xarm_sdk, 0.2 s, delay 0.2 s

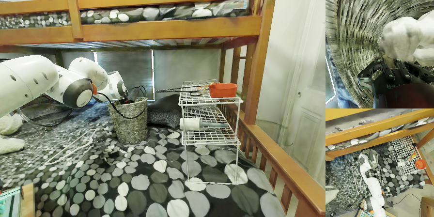R 699 543 134, 39 15 -91, -68 -62 -39, 36. Camera 224 -488 528, 57 77 -30, 80 -60 -1
arm.set_servo_cartesian([699.1, 542.7, 133.9, -156.7, -8.2, -51.4])
arm.set_gripper_position(342)

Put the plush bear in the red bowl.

arm.set_servo_cartesian([693.2, 538.3, 175.3, -156.8, -7.7, -51.5])
arm.set_gripper_position(0)
